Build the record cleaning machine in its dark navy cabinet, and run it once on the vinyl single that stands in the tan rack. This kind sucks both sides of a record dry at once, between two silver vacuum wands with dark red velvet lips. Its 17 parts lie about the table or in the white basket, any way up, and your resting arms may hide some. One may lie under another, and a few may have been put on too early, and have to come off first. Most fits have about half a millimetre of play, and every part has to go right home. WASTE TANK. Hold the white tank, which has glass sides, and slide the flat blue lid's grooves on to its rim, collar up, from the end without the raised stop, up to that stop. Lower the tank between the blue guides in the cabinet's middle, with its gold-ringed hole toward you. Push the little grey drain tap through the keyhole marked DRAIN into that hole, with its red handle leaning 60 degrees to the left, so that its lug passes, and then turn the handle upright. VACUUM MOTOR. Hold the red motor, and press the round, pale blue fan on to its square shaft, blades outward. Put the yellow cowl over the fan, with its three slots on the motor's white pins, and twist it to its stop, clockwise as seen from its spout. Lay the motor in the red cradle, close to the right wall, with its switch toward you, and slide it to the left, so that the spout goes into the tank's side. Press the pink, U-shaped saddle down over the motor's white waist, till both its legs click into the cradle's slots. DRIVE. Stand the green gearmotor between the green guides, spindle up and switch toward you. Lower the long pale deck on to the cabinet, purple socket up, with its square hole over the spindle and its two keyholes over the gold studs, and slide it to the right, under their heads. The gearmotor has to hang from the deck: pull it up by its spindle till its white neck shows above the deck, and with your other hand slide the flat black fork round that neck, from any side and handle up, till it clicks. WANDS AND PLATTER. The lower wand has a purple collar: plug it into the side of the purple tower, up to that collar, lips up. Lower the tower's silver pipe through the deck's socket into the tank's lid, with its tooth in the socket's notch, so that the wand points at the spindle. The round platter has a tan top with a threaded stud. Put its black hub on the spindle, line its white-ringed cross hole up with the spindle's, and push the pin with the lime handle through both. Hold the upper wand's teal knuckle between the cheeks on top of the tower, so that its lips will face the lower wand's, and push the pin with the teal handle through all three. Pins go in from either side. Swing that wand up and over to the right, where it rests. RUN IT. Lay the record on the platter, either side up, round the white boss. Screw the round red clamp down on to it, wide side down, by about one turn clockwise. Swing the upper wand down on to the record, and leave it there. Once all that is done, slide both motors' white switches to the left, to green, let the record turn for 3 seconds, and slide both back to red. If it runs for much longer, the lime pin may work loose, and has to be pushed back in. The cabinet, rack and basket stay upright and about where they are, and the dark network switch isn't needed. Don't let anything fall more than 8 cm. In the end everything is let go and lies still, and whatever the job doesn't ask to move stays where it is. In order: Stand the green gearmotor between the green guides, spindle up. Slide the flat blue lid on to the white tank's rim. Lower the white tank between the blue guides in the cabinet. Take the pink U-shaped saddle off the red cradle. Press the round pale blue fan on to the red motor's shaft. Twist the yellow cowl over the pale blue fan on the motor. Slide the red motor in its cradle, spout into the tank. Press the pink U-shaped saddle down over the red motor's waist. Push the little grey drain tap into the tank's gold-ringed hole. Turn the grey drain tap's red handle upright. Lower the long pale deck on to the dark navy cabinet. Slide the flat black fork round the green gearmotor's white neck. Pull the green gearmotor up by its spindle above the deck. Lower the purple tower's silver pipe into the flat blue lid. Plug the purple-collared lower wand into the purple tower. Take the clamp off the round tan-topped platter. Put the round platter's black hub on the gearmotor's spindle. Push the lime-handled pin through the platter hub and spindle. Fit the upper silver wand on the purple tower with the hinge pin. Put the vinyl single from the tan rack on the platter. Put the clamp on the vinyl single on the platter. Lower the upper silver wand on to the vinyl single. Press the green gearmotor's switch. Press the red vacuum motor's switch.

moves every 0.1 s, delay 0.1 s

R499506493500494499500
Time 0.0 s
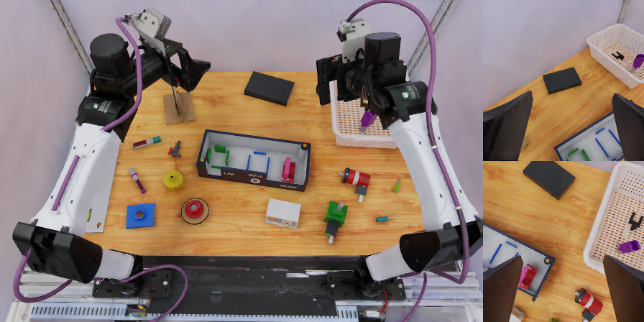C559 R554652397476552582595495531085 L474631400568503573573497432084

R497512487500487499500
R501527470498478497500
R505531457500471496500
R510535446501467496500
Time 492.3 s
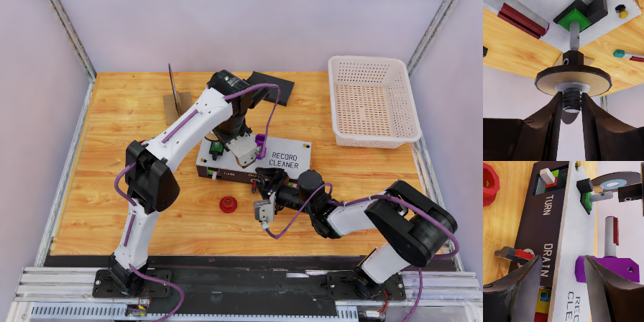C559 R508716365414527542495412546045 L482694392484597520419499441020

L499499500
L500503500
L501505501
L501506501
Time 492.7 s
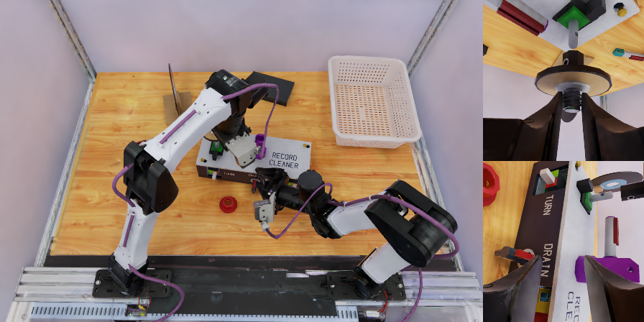C559 R508716365414527542495412546045 L482693391484597520419499441020

L502507503
L503508503
L502508503
L503506504
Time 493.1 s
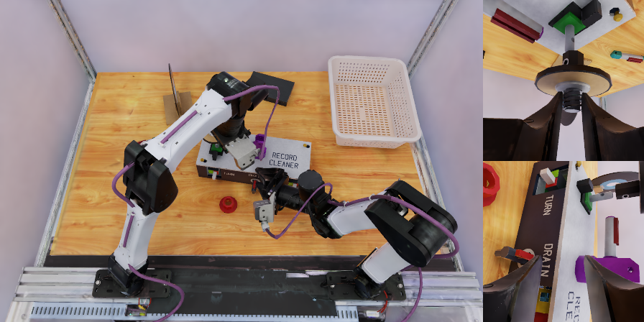C559 R508716365414527542495412546045 L482695391483597519419498441020

L502505504
L502504504
L502503503
L502502503
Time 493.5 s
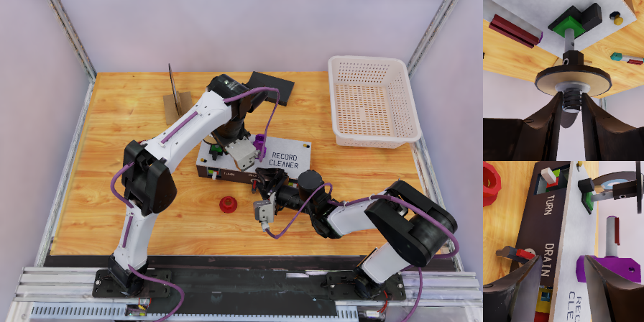C559 R508716365414528542494412547045 L481697391483597520419498441020

L502502504
L503502504
L502502504
L502502503
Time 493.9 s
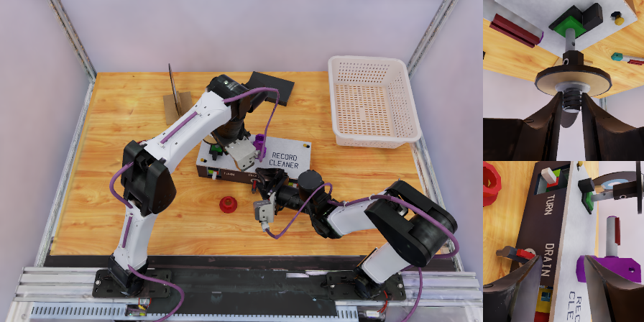C559 R508716365414528542494412547045 L482697391484597520419499441020

L501502502
L500502501
L500502501
hold
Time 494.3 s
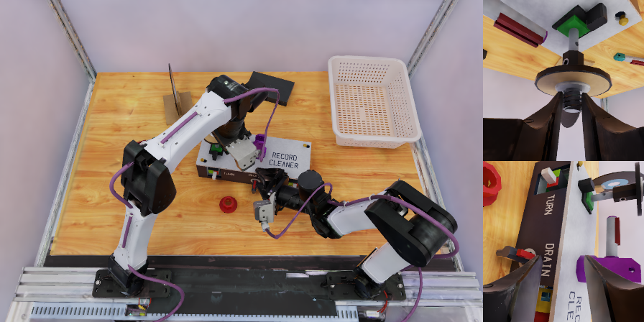C559 R508716365414528542494412547045 L482697391485597521419500441020

hold
L498501502499501502490
L497503503499503502490
L498504503500504502490
L499506502500505502490
L500507501501504502490
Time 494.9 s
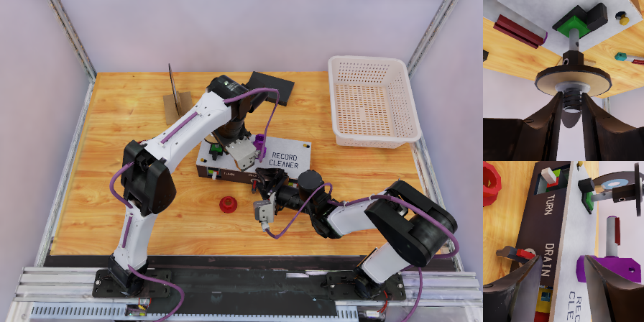C559 R508716365414528542494412547045 L482698392484597521418499442020

L501504501502503500490
L500501500502500499490
L500502500502499498490
L500502499501497498490
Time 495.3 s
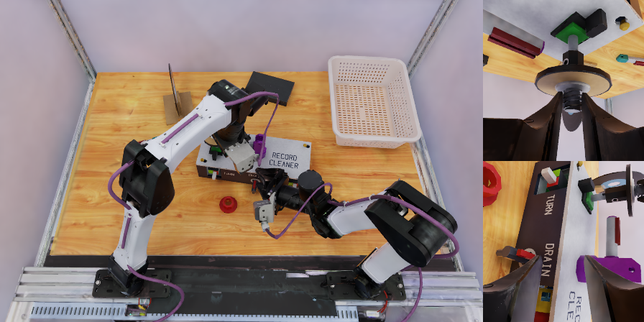C559 R508716365414528542494412547045 L482700392484596522417499444020

L499503499500495498490
L499502499499493498490
L498504499499492498490
L498505500498493498490
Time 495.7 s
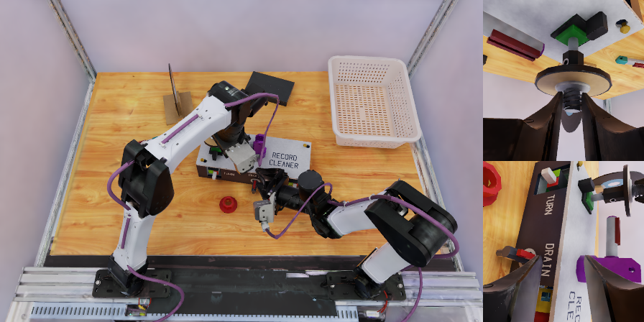C559 R508716365414528542494412547045 L482701391484596522418500442020

L497506501497495499490
L498508501497497500490
L500509502497499501490
L500511502498500501490
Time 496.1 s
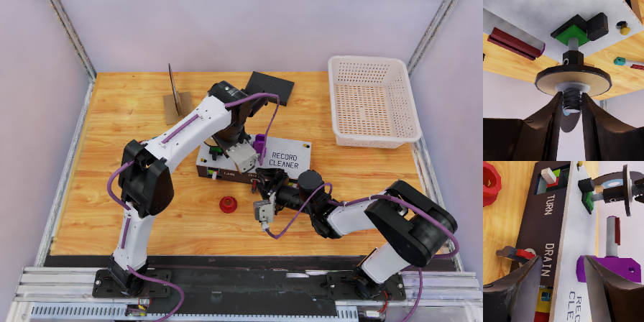C559 R508716365414528542494412547045 L482701391484596522420500440020

L501512502498502502490
L501514501
L502515500499501501490
L500515500
L500513500
L500512501
